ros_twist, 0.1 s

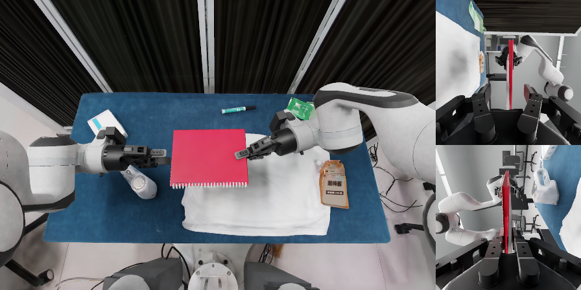R 414 -67 231, -37 93 1, 0 1 -100, 11. L 398 155 228, 6 -100 0, 0 0 100, 55. Camera 189 -5 858, 38 1 -93, 5 -100 1

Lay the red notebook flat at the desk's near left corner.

right_twist: {linear: {x: 0.000, y: 0.000, z: 0.000}, angular: {x: 0.00, y: 0.00, z: 0.00}}
right_gripper: {position: 0.000}
left_twist: {linear: {x: 0.003, y: -0.037, z: 0.003}, angular: {x: 0.00, y: 0.00, z: 0.00}}
left_gripper: {position: 0.055}
